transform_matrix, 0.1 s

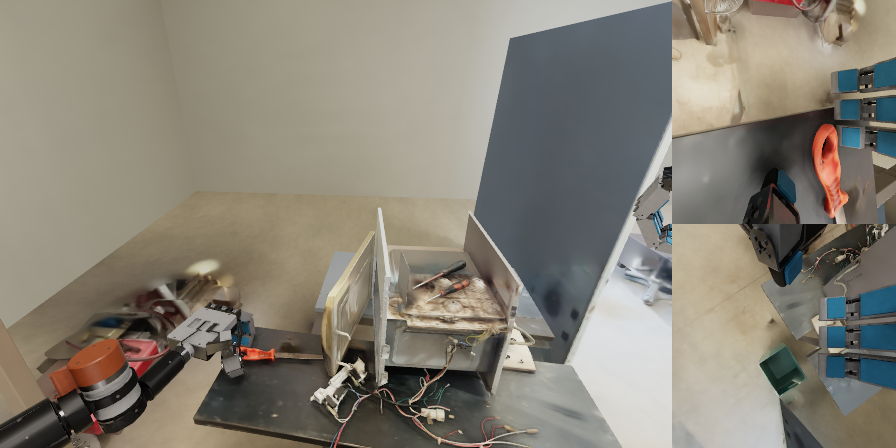R 593 -604 408, -21 -20 -96, -95 -20 25, 35, tips -99 -64 137, -100 -112 136, -73 -128 132, -46 -142 128. L 694 252 23, 1 -3 -100, 97 25 0, 67, tips -102 58 140, -116 142 143, -87 155 141, -55 162 136. Base. Camera 117 0 675, 90 1 -43, 1 -100 1
right matrix: 0.244 -0.947 -0.208 0.593 -0.958 -0.202 -0.204 -0.604 0.151 0.249 -0.957 0.408; gripper: 0.035; thumb: -0.099 -0.064 0.137; index: -0.100 -0.112 0.136; middle: -0.073 -0.128 0.132; ring: -0.046 -0.142 0.128
left matrix: -0.251 0.968 0.012 0.694 0.967 0.252 -0.032 0.252 -0.034 0.004 -0.999 0.023; gripper: 0.067; thumb: -0.102 0.058 0.140; index: -0.116 0.142 0.143; middle: -0.087 0.155 0.141; ring: -0.055 0.162 0.136
base: 0.000 0.000 0.000

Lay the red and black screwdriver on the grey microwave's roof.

right matrix: 0.244 -0.947 -0.207 0.593 -0.958 -0.202 -0.204 -0.604 0.151 0.248 -0.957 0.408; gripper: 0.036; thumb: -0.100 -0.064 0.137; index: -0.099 -0.111 0.135; middle: -0.073 -0.127 0.132; ring: -0.046 -0.141 0.128
left matrix: -0.251 0.968 0.009 0.698 0.968 0.251 -0.032 0.252 -0.033 0.001 -0.999 0.030; gripper: 0.069; index: -0.116 0.141 0.143; middle: -0.086 0.155 0.141; ring: -0.054 0.162 0.136
